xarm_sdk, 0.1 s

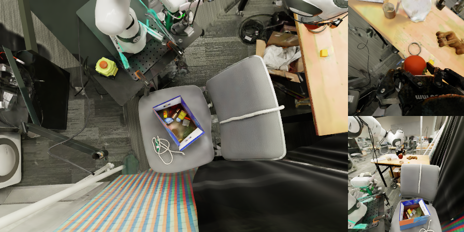R 518 570 151, -2 49 -87, 98 16 7, 75. Camera 508 -150 942, -7 6 -100, 65 76 0
arm.set_servo_cartesian([517.7, 569.8, 151.3, 175.3, -28.9, 101.6])
arm.set_gripper_position(725)

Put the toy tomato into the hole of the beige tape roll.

arm.set_servo_cartesian([530.2, 611.1, 130.8, 175.5, -28.7, 100.9])
arm.set_gripper_position(338)
